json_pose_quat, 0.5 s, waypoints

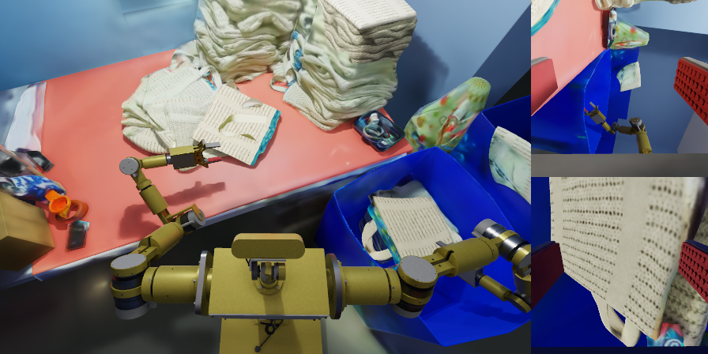R 214 -770 -125, 70 26 -67, -63 -23 -74, 81. L 548 212 193, 27 -95 -13, 14 -10 99, 82. Camera -113 -5 1192, 47 2 -88, 1 -100 -2
{"right": {"position": [0.214, -0.770, -0.125], "rotation": [0.335, -0.750, 0.521, -0.231], "gripper": 0.081}, "left": {"position": [0.548, 0.212, 0.193], "rotation": [0.656, 0.739, 0.143, 0.054], "gripper": 0.082}}

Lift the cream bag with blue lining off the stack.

{"right": {"gripper": 0.083}, "left": {"position": [0.607, 0.245, 0.132], "rotation": [0.550, 0.749, 0.317, 0.193], "gripper": 0.083}}
